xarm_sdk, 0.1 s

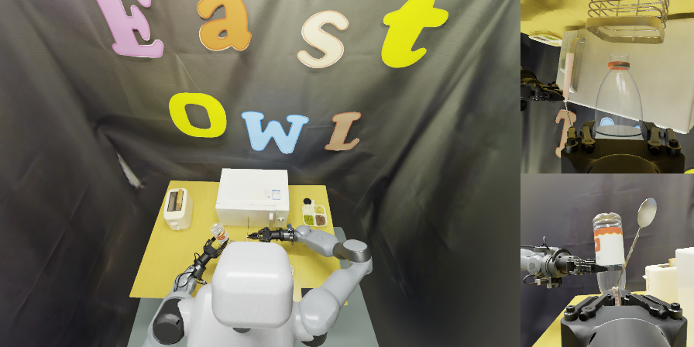R 411 24 213, -9 100 -1, 99 9 -7, 9. L 399 160 226, 84 -54 -6, 53 84 -15, 62. Camera -72 -51 1382, 62 2 -78, 3 -100 0
right.set_servo_cartesian([410.6, 24.1, 212.6, -99.7, -85.6, 15.1])
right.set_gripper_position(83)
left.set_servo_cartesian([398.7, 159.5, 225.6, -112.6, 80.7, -145.1])
left.set_gripper_position(591)

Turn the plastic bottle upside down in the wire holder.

right.set_servo_cartesian([411.4, 25.2, 211.0, -101.0, -85.6, 16.2])
right.set_gripper_position(0)
left.set_servo_cartesian([399.7, 162.1, 225.9, -117.8, 81.2, -150.0])
left.set_gripper_position(497)
